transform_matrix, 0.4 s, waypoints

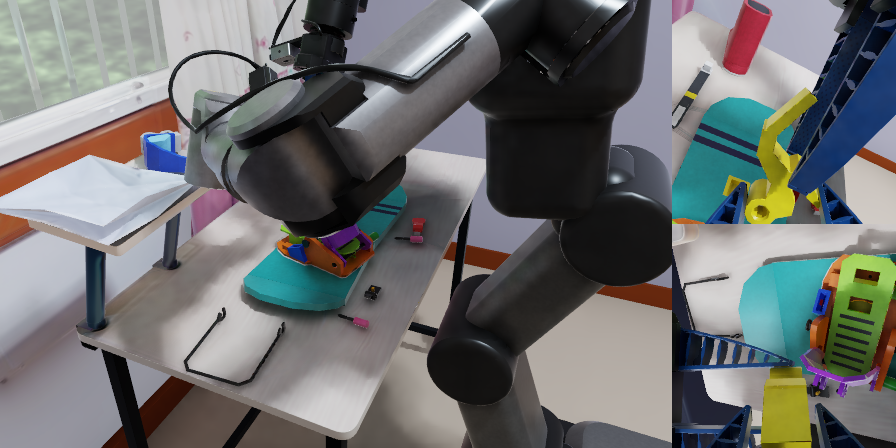R 350 -24 272, 0 47 -88, -9 -88 -47, 35. L 350 -4 247, 0 -95 -32, -87 -16 47, 37. Camera -64 816 601, 35 -79 -50, -91 -41 0
right matrix: 0.996 -0.094 0.002 0.350 -0.084 -0.878 0.471 -0.024 -0.043 -0.469 -0.882 0.272; gripper: 0.035
left matrix: 0.494 -0.870 0.001 0.350 -0.275 -0.156 -0.949 -0.004 0.825 0.468 -0.316 0.247; gripper: 0.037

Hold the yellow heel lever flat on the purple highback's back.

right matrix: 0.995 -0.099 -0.009 0.349 -0.084 -0.882 0.463 -0.020 -0.054 -0.460 -0.886 0.260; gripper: 0.000
left matrix: 0.489 -0.872 -0.003 0.350 -0.277 -0.152 -0.949 -0.004 0.827 0.465 -0.316 0.246; gripper: 0.000
